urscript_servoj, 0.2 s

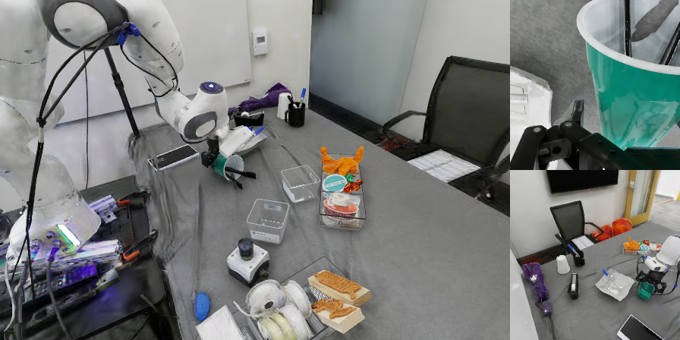R joints -37 37 41 -138 -22 169 -97, 488 149 41, 6 32 -94, -90 -39 -19, 84. Camera 257 -727 611, 32 76 -57, 90 -44 -7
servoj([-0.6418, 0.6431, 0.7143, -2.4077, -0.3904, 2.9535, -1.6935])
rq_move(0)

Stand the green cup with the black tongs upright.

servoj([-0.6449, 0.6440, 0.7143, -2.4088, -0.3912, 2.9553, -1.6955])
rq_move(4)
